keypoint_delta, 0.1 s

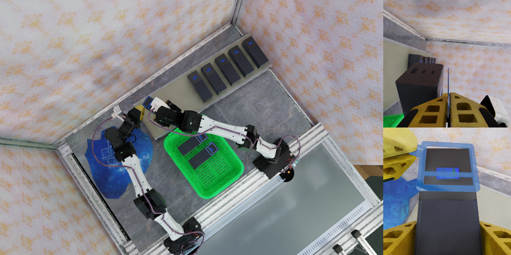R -136 1216 232, -54 76 38, 56 -2 83, 55. L -222 1191 242, 55 7 83, -2 -100 10, 1. Camera 1424, 0 99 13, 100 0 0

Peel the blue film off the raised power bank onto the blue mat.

R500503499525501532479503464 L502483497502500498501491501
